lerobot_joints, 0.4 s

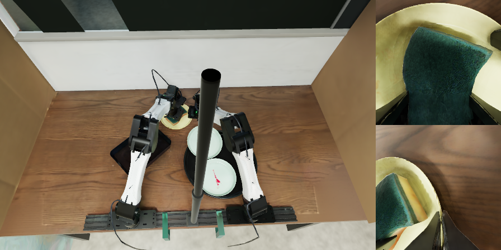R joints 19 140 98 -8 -9 22, 560 -29 21, 55 35 -76, 13 -93 -34, 4. L joints -18 145 119 -42 6 15, 544 59 24, 33 -20 -92, -55 -84 -1, 53. Camera -156 33 998, 54 -3 -84, -4 -100 1
{"right_j1.pos": 18.8, "right_j2.pos": 139.5, "right_j3.pos": 98.1, "right_j4.pos": -8.1, "right_j5.pos": -8.7, "right_j6.pos": 22.4, "right_grip.pos": 4, "left_j1.pos": -17.7, "left_j2.pos": 145.1, "left_j3.pos": 119.1, "left_j4.pos": -41.8, "left_j5.pos": 6.2, "left_j6.pos": 14.6, "left_grip.pos": 58}

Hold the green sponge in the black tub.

{"right_j1.pos": 18.8, "right_j2.pos": 139.3, "right_j3.pos": 98.0, "right_j4.pos": -8.7, "right_j5.pos": -8.6, "right_j6.pos": 22.1, "right_grip.pos": 0, "left_j1.pos": -19.5, "left_j2.pos": 141.7, "left_j3.pos": 109.0, "left_j4.pos": -35.3, "left_j5.pos": 3.4, "left_j6.pos": 13.4, "left_grip.pos": 44}
